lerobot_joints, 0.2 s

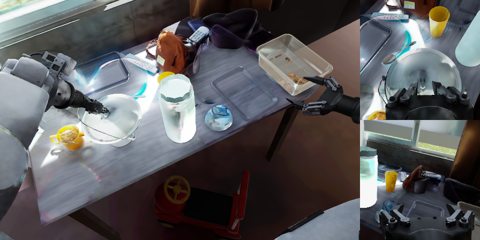R joints -101 54 68 132 34 -27 -26, 428 -330 223, 92 26 -30, 32 -93 19, 90. L joints -61 -64 129 -63 -96 19 47, 671 217 198, 25 -37 -90, -84 -54 -1, 31. Camera 95 171 857, 53 -19 -83, -44 -89 -8
{"right_j1.pos": -100.9, "right_j2.pos": 53.9, "right_j3.pos": 67.9, "right_j4.pos": 131.9, "right_j5.pos": 33.5, "right_j6.pos": -27.3, "right_j7.pos": -26.4, "right_grip.pos": 100, "left_j1.pos": -61.0, "left_j2.pos": -63.5, "left_j3.pos": 128.8, "left_j4.pos": -62.6, "left_j5.pos": -96.1, "left_j6.pos": 18.9, "left_j7.pos": 46.6, "left_grip.pos": 34}

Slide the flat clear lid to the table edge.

{"right_j1.pos": -101.9, "right_j2.pos": 49.2, "right_j3.pos": 64.2, "right_j4.pos": 129.7, "right_j5.pos": 27.0, "right_j6.pos": -24.2, "right_j7.pos": -25.9, "right_grip.pos": 100, "left_j1.pos": -67.1, "left_j2.pos": -55.7, "left_j3.pos": 128.1, "left_j4.pos": -74.7, "left_j5.pos": -96.1, "left_j6.pos": 15.6, "left_j7.pos": 39.7, "left_grip.pos": 49}
